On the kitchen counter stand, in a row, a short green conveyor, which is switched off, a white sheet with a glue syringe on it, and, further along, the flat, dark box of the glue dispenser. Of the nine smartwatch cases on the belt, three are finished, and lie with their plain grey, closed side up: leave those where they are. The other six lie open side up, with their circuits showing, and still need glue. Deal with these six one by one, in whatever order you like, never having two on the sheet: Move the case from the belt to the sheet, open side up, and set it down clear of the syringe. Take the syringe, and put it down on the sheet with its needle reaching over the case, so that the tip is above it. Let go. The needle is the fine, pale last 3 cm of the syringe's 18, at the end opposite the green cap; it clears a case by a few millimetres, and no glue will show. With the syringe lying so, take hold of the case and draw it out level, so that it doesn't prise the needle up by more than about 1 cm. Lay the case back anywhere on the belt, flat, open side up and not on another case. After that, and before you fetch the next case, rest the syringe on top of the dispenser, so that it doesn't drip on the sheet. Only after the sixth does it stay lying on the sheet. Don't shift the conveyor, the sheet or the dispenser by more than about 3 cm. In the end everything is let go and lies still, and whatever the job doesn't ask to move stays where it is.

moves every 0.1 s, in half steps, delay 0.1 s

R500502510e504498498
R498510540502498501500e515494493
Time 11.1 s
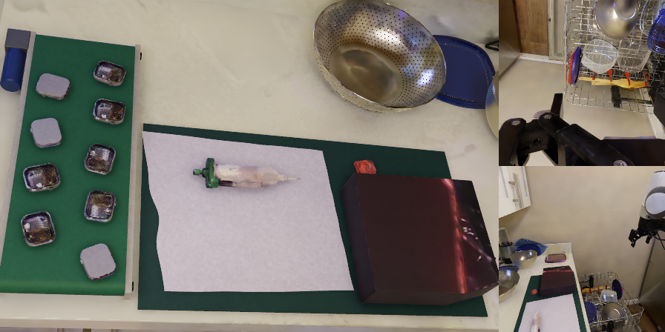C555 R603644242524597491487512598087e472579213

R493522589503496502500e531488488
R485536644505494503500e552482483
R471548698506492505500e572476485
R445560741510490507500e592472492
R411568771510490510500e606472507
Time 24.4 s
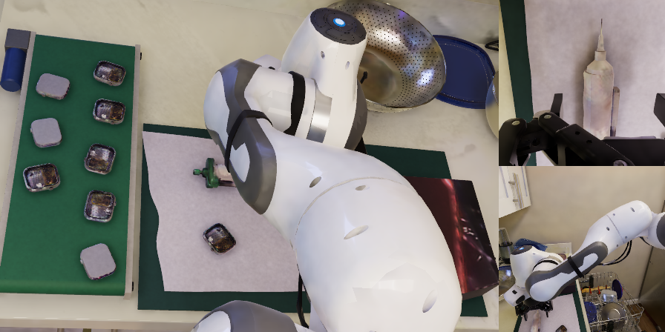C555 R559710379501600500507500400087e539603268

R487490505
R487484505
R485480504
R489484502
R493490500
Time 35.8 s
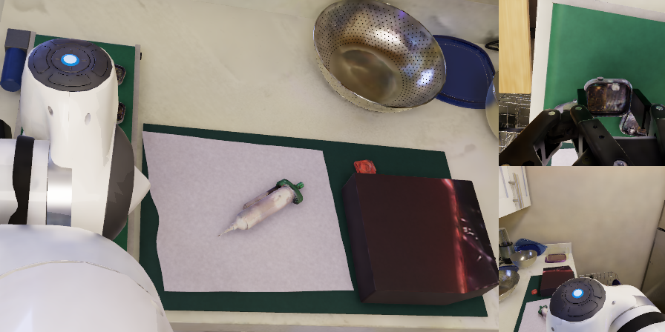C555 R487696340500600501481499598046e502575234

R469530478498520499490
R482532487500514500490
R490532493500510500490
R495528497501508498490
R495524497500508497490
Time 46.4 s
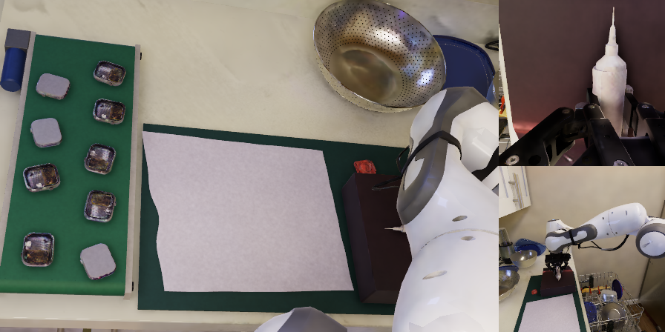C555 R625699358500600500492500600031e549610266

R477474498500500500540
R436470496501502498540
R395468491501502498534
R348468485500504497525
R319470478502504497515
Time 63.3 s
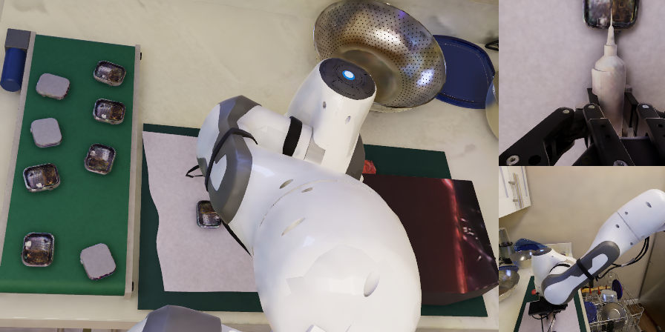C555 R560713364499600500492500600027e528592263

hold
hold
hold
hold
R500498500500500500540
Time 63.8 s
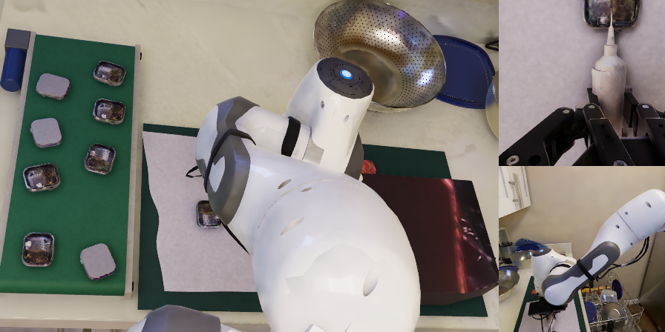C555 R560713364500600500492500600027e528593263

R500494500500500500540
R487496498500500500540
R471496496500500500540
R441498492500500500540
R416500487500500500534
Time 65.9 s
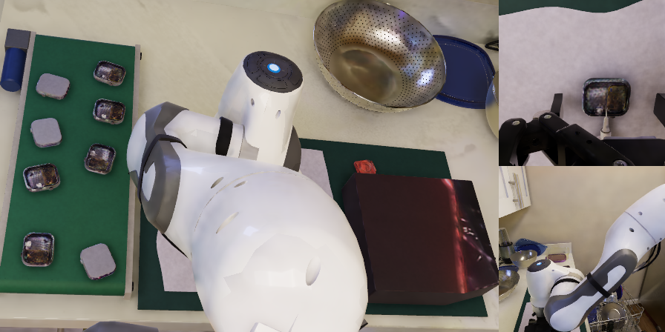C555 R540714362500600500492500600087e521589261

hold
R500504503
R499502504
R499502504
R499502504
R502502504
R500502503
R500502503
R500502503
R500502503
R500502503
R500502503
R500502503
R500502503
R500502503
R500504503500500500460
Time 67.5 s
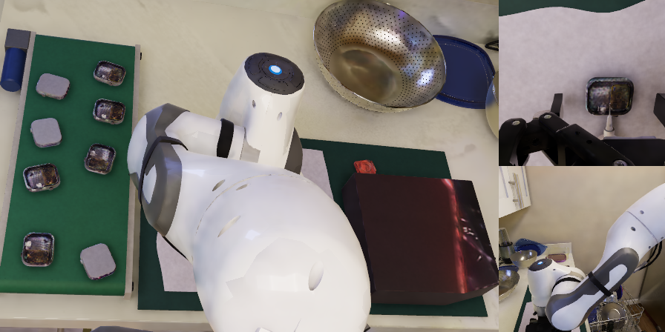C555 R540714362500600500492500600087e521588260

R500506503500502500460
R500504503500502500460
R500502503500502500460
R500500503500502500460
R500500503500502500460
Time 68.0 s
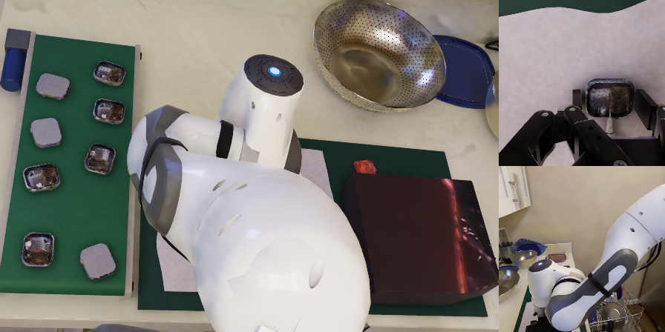C555 R540714362500600500492500600051e521588260

R500498503500502500460
R502500501500502500460
R488496499500500500460
R475492497
R456490496
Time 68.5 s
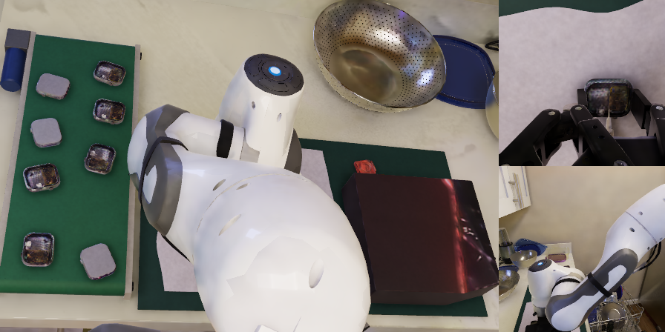C555 R540714362500600500493500600046e521588260

R444490492
R445468488
R451446482
R445416473
R435396463
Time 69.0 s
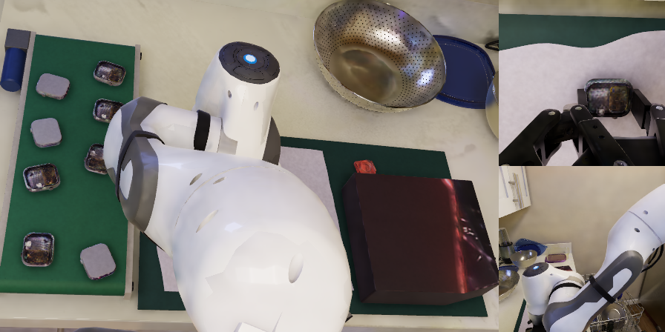C555 R531712364499600501492499600046e518587260

R399404452
R369422443
R363456436
R370482434
R401502439
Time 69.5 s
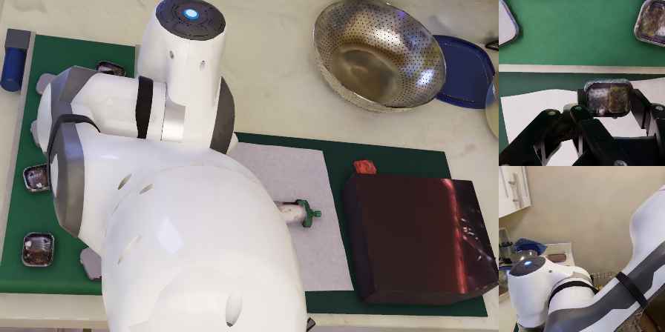C555 R512698362500600502492498600046e512582252

R427510448
R453516459
R472518467
R484518474
R491516479
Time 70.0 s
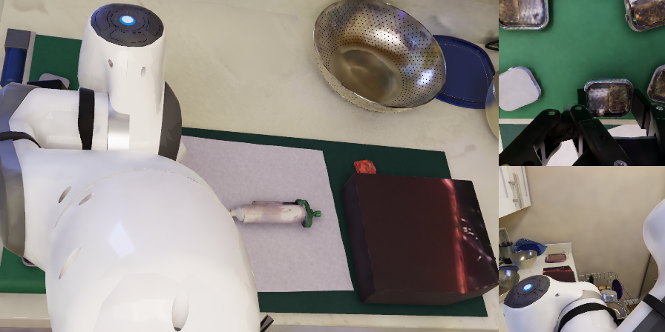C555 R500701357500600500492500600046e508581251

R493514483
R494512484
R495510487
R495508487
R495506489
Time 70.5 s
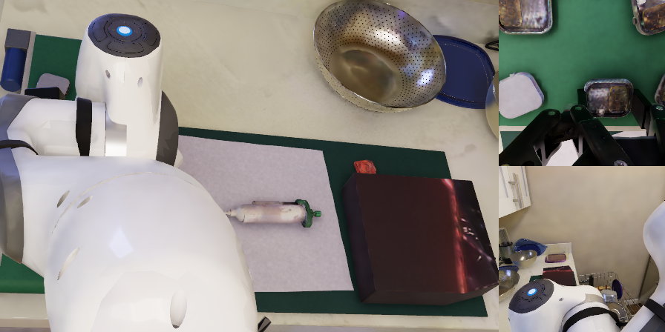C555 R499703356500600500492500600046e508581251

R495504489
R495504489
R495504489
R495502489
R497500490
R499498492
R499498492
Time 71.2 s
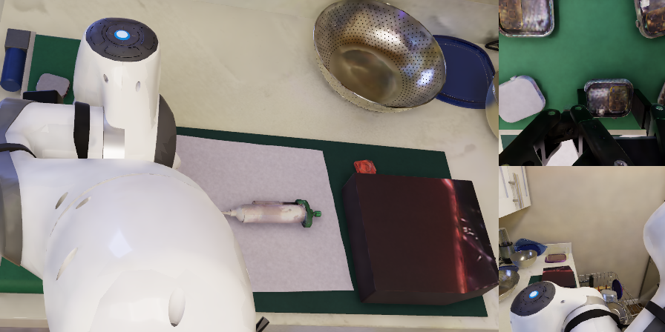C555 R499704356500600500492500600046e508581251

R499498492
R500498493
R502498494
R502498497
hold
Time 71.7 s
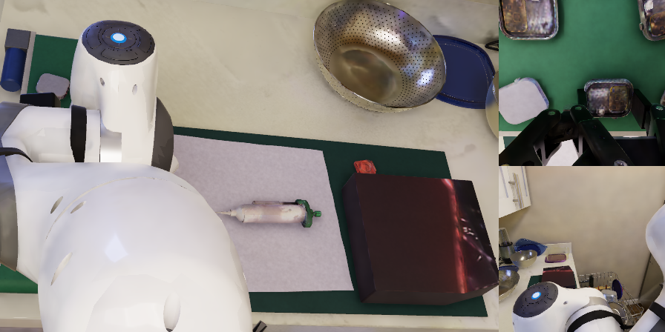C555 R498704355500600500492500600046e508580250

hold
hold
hold
hold
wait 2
R499496502500500500540
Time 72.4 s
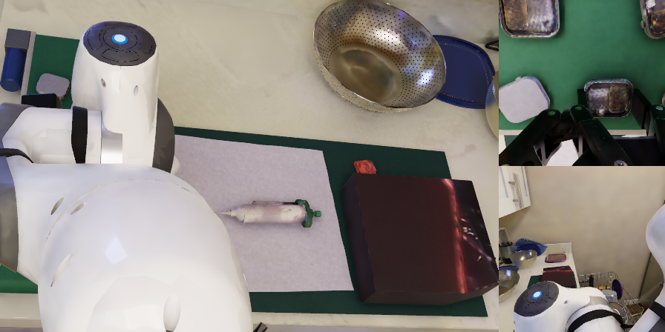C555 R499704354500600500492500600046e508580250

R497494500500500500540
R506482502500500500540
R515472503500500500534
R556472508500498500525
R591476514499498502516
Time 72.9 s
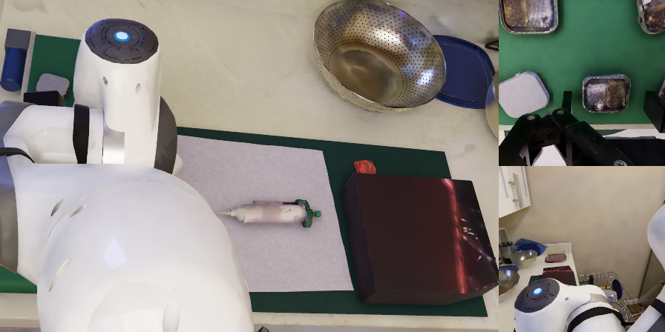C555 R500702355501600501493499600076e508580249

R635490521496494502507
R662502528496492502500
R675514534496492502500
R675526542497490505500
R669536545497490505500
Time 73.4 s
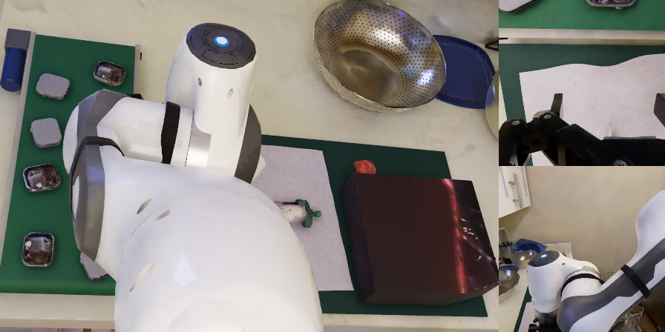C555 R528699357502600502493499600087e513580249

R664540549497490505500
R638540548497492505500
R615538543497492505500
R579538537497492505500
R555536532497492505500
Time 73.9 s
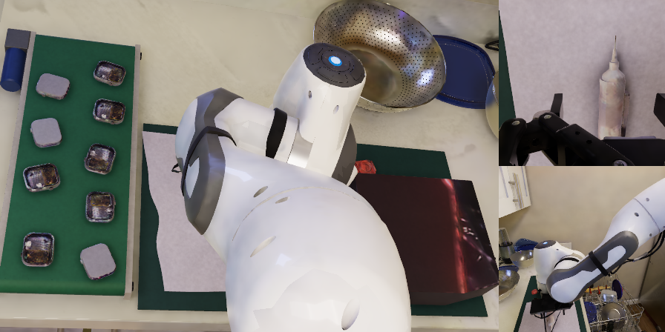C555 R556704361502600502491499600087e522586256

R530534527497494505500
R515534520497494505500
R507526517496494502500
R507520515498494503500
R507514515
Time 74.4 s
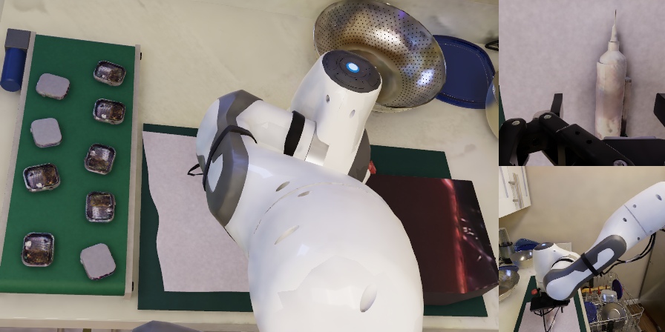C555 R561708363501600501490499600087e526589259

R507512515
R505512513
R506512512
R505512511
R504510508
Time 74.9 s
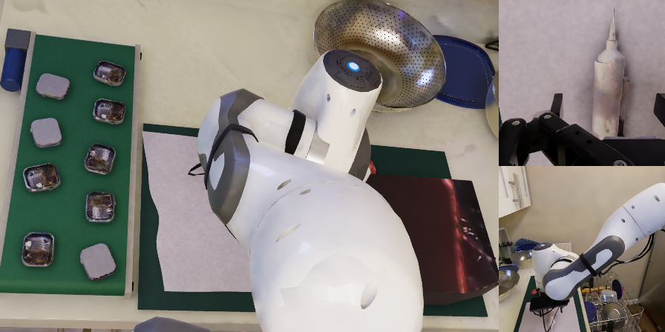C555 R561708364501600501488499599087e526590260

R502506504
hold
hold
R498496499
R498496499
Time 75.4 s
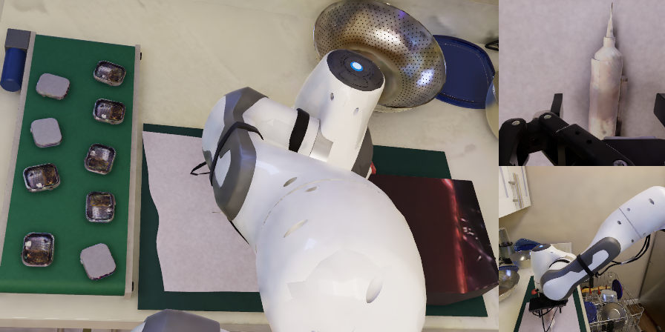C555 R562710365500600500487500599087e527592262

R500498497
R500498497
R500498497
R500498497
R500498497
R500498497
R500498497
R500498497
R500498497
R500498497
R500498497
R500498497
R501518496498504499460
R502538494498504499460
R501538496498504499460
R503532500501504498460
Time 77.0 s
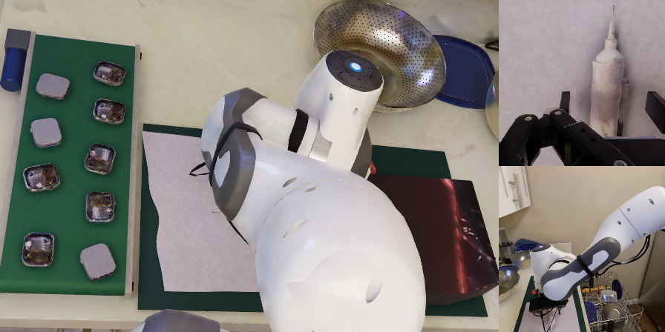C555 R561711364499600499487501599069e527592262

R506520505502504497460
R507512507502504497460
R509510509504504498460
R509510509504504498464
R506510509504504498473
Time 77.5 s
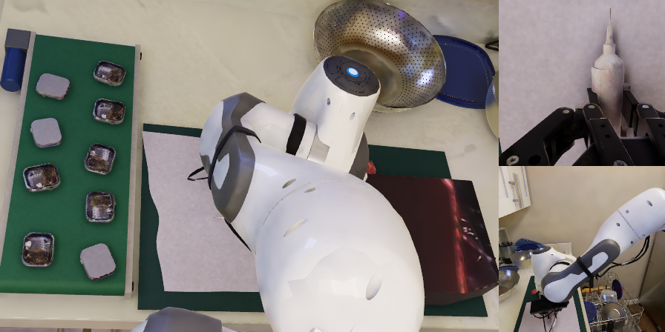C555 R561712363499600498488501599027e528592262

R506510509504504498473
R507492510504504498473
R507472507
R522432504
R538392502
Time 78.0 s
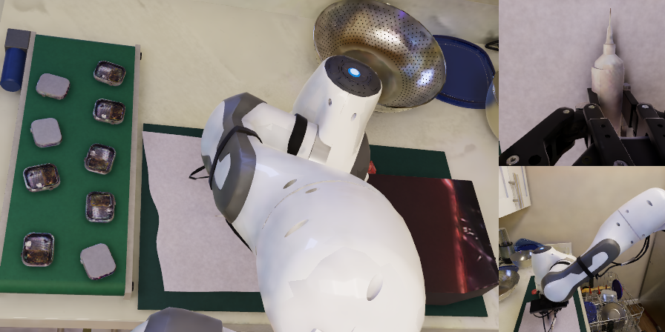C555 R562711364499600500489500599027e528592262

R573378494
R603380487500502500490
R638418483
R660454482
R673486486
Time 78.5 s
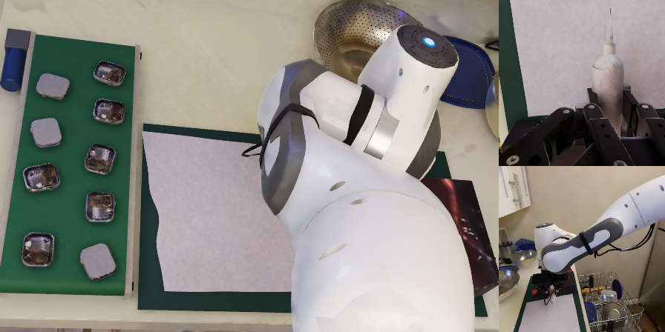C555 R580692362503600501492499600027e530590257

R678506495498498506490
R667518504498498506490
R654524512498496506490
R623528517498496506490
R598528521501496506490
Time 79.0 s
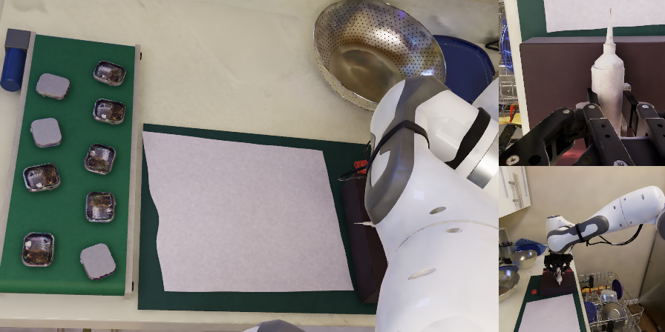C555 R612692356503600500494500600027e541598260

R567528523501494506490
R546528521501494506490
R526524519499494504490
R513522517499494504490
R504518515499494504490
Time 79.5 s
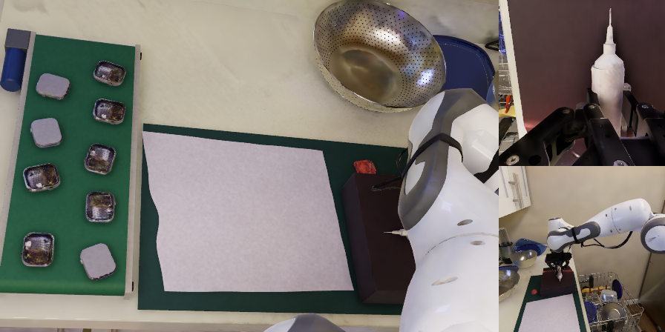C555 R624697356502600500494500600027e548607264

R501516513500496503490
R499514512
R499514512
R499514512
R499514512
R499514512
R499514512
R500514510
R499514509
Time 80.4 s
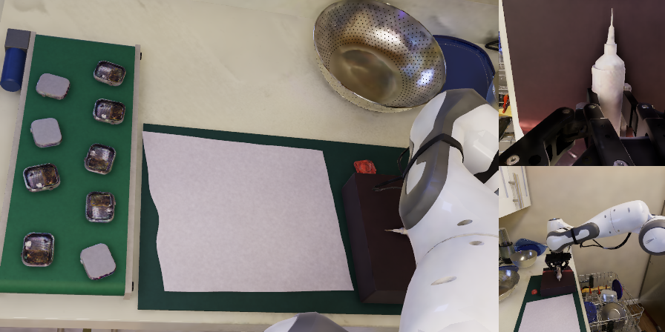C555 R625697357501600500493500600027e549608265

R498514506
R498514503
R496514502
R496514502
R496514502
R497504500499500502540
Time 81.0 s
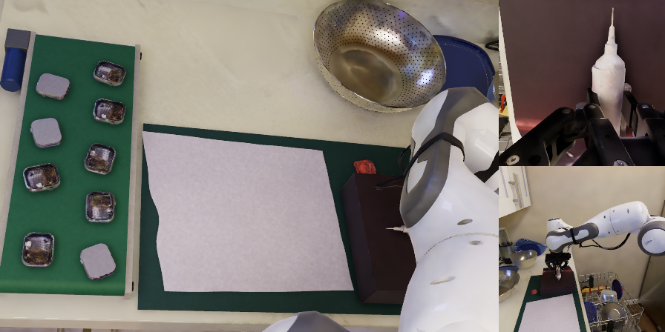C555 R625697358501600501493499600027e549609265

R500494500500500500540
R490482500500500500540
R483468500500500500540
R443460501500498500540
R405456498498498499534
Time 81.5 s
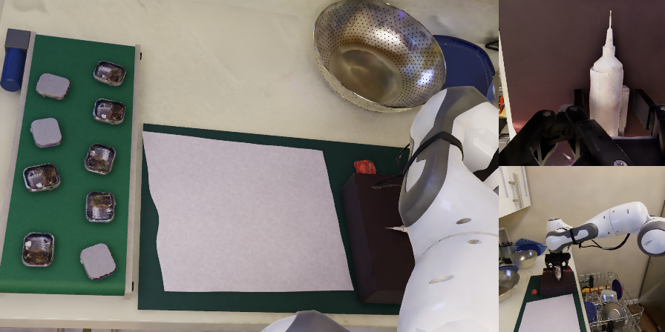C555 R624697359501600501493499600057e548608265

R354464494498496499525
R320472487498496499516
R302480481500494497507
R299488471500494497500
R302492464500494497500
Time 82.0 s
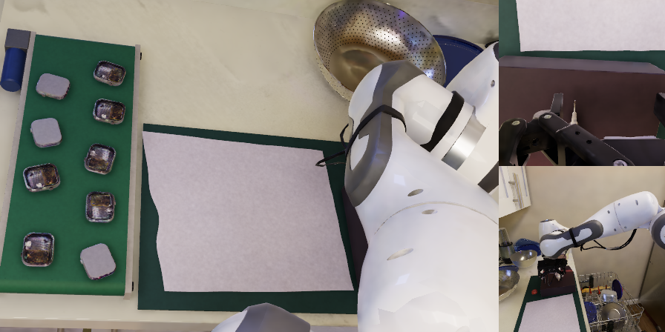C555 R599695365499600501487499599087e539599263

R306494462499494494500
R309494461499492494500
R312494464500492493500
R316494464500490493500
R321494465501490491500
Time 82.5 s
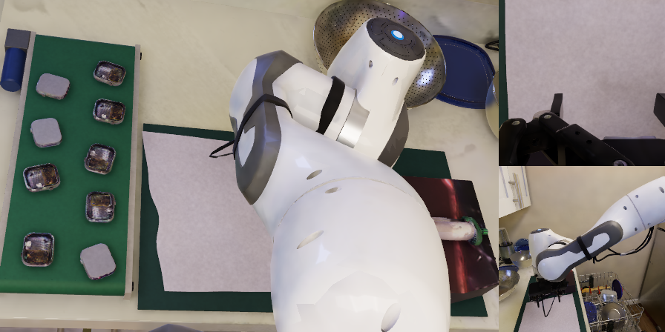C555 R561696365497600500479499598087e526589258

R324494467501490491500
R327496470501490491500
R329496474501490491500
R331498475501492491500
R333498479503492492500
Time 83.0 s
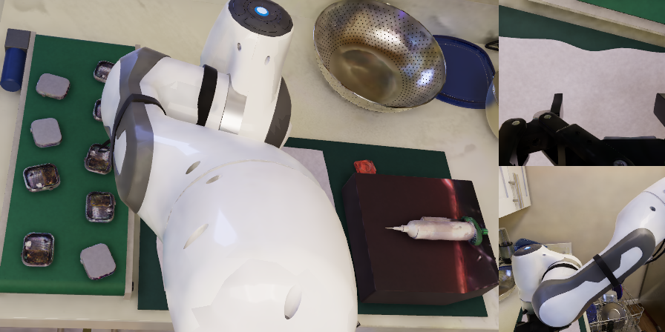C555 R525698365496600499470500596087e516584256

R334498481504492491500
R341500482504494491500
R344500484504496491500
R372504487503498492500
R398508491505498494500
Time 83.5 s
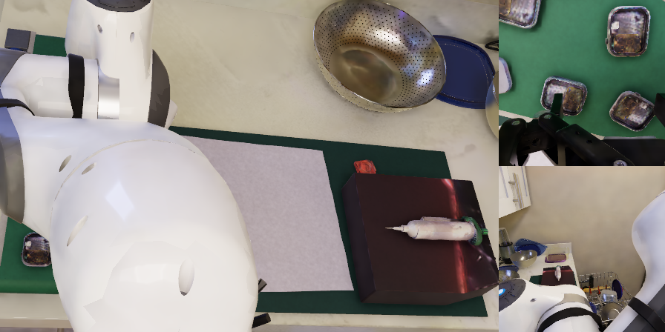C555 R490699364497600498464501593087e509584256

R435516495505500494500
R458520500503502495500
R482520502503502495500
R493518503503502495500
R500510503503502495500
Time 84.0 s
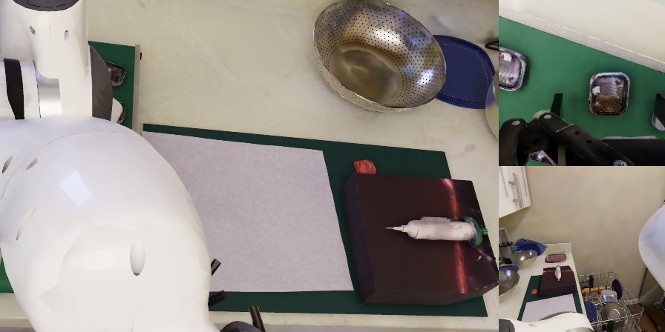C555 R478702363498600498463501593087e506585258

R500504503503504495500
R500498503506504495500
R502496504506502495500
R502494501506502495500
R503496500503502495500
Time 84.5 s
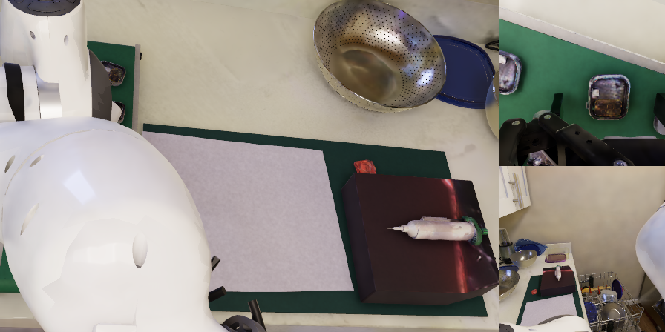C555 R478704363498600498463501593087e506586259

R500496497
R501496496
R501496496
R502498494
R503498495
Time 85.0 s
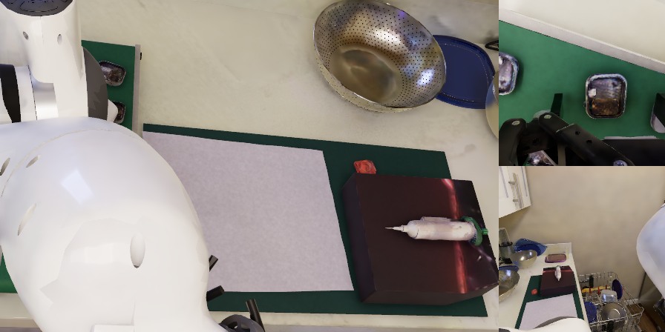C555 R478703364500600500464500593087e506586259

R503498495
R503498495
R503496495
R503496495
R502496497
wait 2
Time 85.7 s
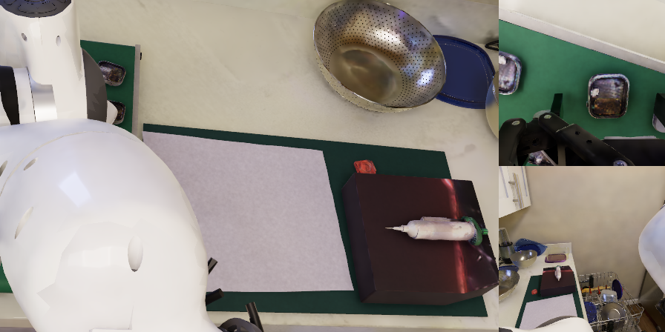C555 R478703363500600500464500593087e505585259

hold
hold
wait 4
R497504500500500500460
R496506502500498500460
R496506502500498500460
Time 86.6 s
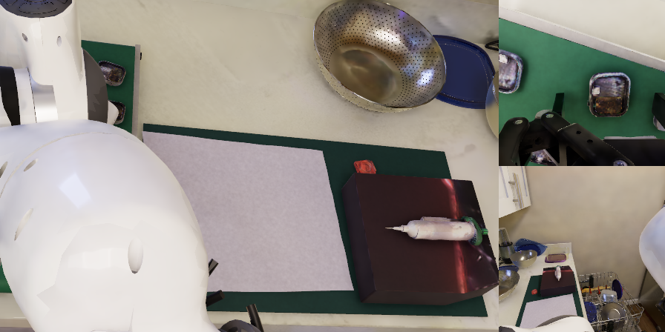C555 R478703363500600500464500593079e506585258

R496506502500498500460
R498506503500498500460
R498506503500498500460
R498504503500498500460
R498504503500498500461
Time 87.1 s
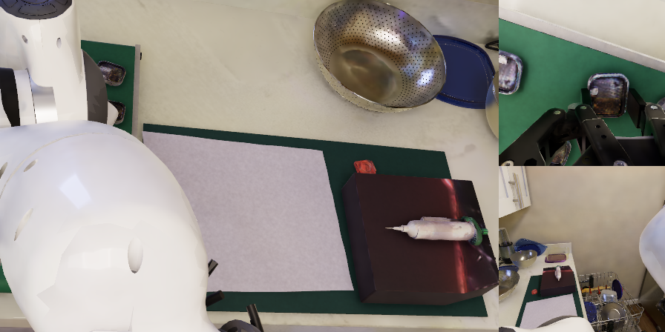C555 R478703363500600500464500593039e506585258

R500486503500498500461
R503468502500498500461
R533450502500502500490
R562434500500506500490
R611444493497512500490
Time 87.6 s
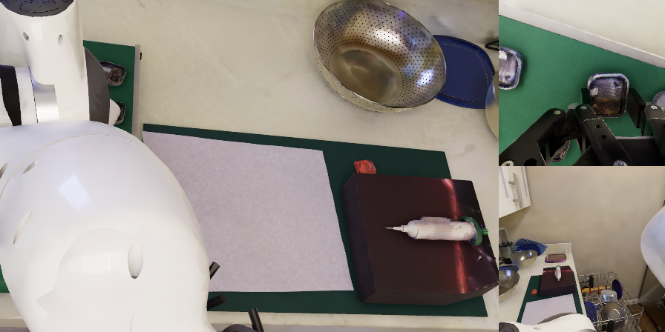C555 R480701364501600501465499594039e506584257

R646462489496516502490
R669490484495520504490
R674512480495524504490
R671526478495524504490
R665532483497524505490
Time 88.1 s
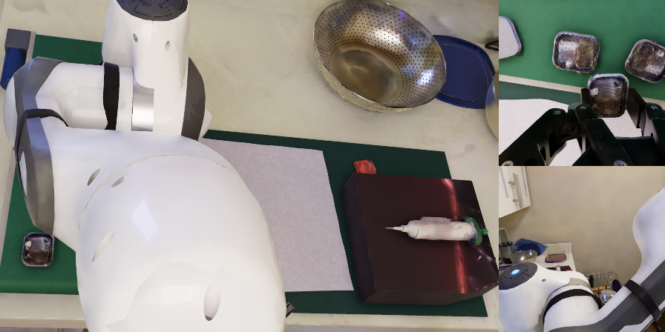C555 R510697364502600501478500598039e511582253

R642542491499520504490
R622552499501516506490
R584560503501512506490
R557562506500508507490
R529556508499504504490
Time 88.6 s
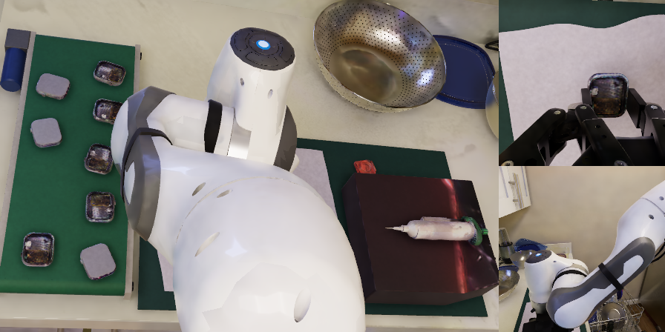C555 R537705361502600500491500600039e518584255

R515546510
R506536512
R505528511
R505520511
R504516508
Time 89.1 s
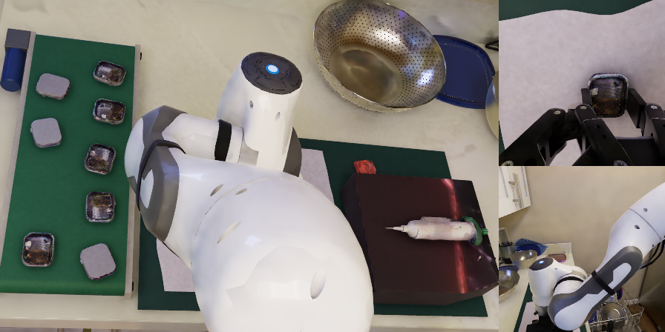C555 R540713361501600500493500600039e521587258

R504512508
R504508508
R504506508
R504506508
R504506508
R504506508
R504506508
R504506508
R502500504500500500540
